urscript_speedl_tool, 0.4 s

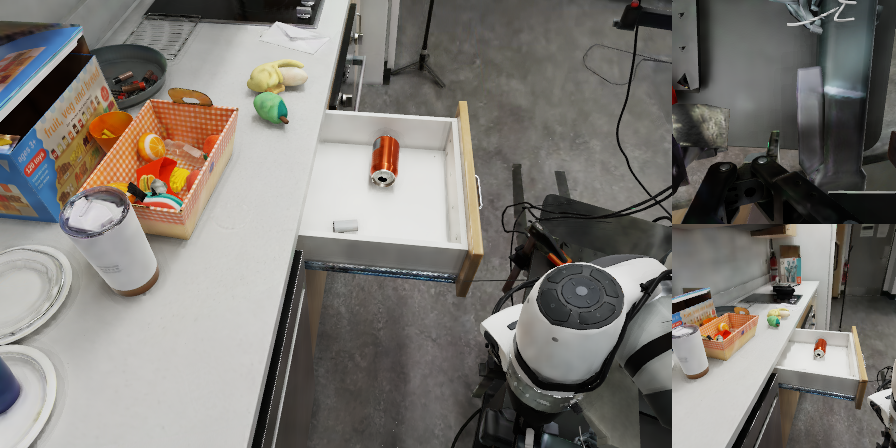R 271 701 195, 14 99 -6, -36 0 -93, 80. Camera 809, 0 77 64, 100 0 0

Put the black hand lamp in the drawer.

speedl(in_tool([0.000, -0.002, 0.046, 0.00, 0.00, 0.00]), a=5)
rq_move(24)
